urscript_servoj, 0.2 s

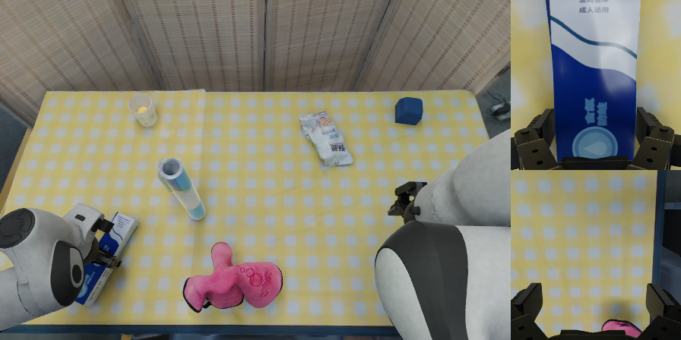R joints 0 -41 0 -153 0 112 46, 330 -253 320, 0 0 -100, -100 1 0, 85. L joints 23 9 -1 -163 1 172 -2, 328 379 26, 0 0 -100, -37 -93 0, 63. Camera 220 -19 854, 40 2 -92, 3 -100 -1
servoj([0.0050, -0.7192, -0.0036, -2.6722, -0.0073, 1.9566, 0.7969]) # right
rq_move(0) # right
servoj([0.4079, 0.1534, -0.0242, -2.8524, 0.0112, 3.0061, -0.0359]) # left
rq_move(65) # left

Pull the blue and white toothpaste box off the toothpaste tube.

rq_move(100) # left
